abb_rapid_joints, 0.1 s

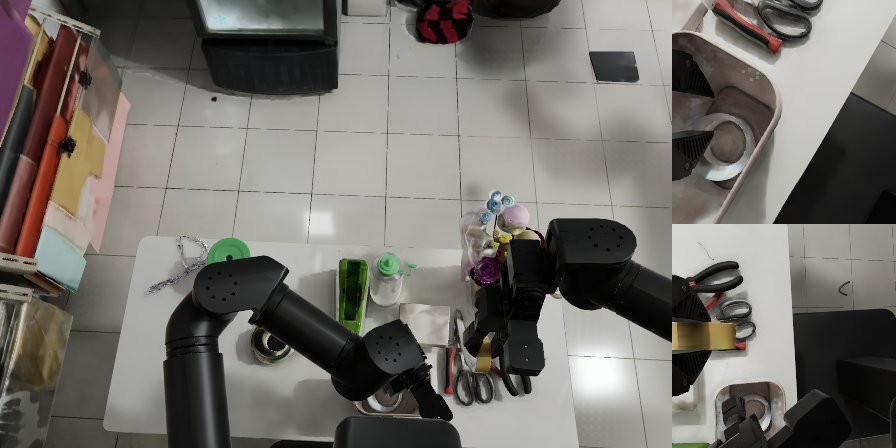R joints 40 -123 -44 -120 -28 -35 87, 278 -192 279, -22 -1 -98, 6 100 -2, 24. L joints 81 167 70 -131 19 56 -56, 243 -59 96, 5 -7 -100, -50 86 -8, 30. Camera 70 51 1262, 41 3 -91, 3 -100 -2
T_ROB_R: MoveAbsJ [39.6,-123.1,-44.4,-119.9,-27.9,-35.4,86.5], vmax, fine, tool0;
T_ROB_R: g_MoveTo 23.7;
T_ROB_L: MoveAbsJ [80.8,167.3,70.2,-130.6,18.6,55.6,-55.8], vmax, fine, tool0;
T_ROB_L: g_MoveTo 30.3;

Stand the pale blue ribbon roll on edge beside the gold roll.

T_ROB_R: MoveAbsJ [37.6,-124.3,-42.0,-119.6,-28.0,-36.3,85.1], vmax, fine, tool0;
T_ROB_R: g_MoveTo 9.2;
T_ROB_L: MoveAbsJ [85.7,168.4,66.0,-127.3,14.1,54.5,-53.7], vmax, fine, tool0;
T_ROB_L: g_MoveTo 31.0;
